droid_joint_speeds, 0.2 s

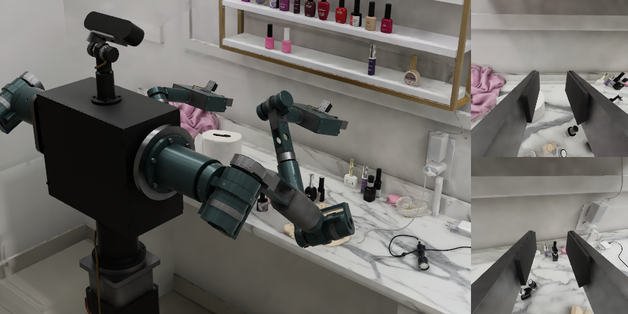R joints -45 86 54 -106 -20 90 41, 696 -192 277, 92 -18 -34, -19 -98 0, 34. L joints -115 -92 150 -121 38 93 -46, 618 173 271, 94 -4 -34, -4 -100 0, 29. Torso joints 56. Base. Head 0 37. Camera -888 -1242 1061, 67 61 -43, 67 -74 0

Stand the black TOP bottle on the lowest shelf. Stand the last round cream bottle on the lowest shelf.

[-0.07, 0.07, -0.10, 0.04, -0.12, 0.00, 0.10, 0.58, 0.19, 0.12, 0.08, -0.13, 0.11, -0.14, -0.01, 0.63, 0.000, 0.000, 0.000, 0.00, 0.00, 0.00]
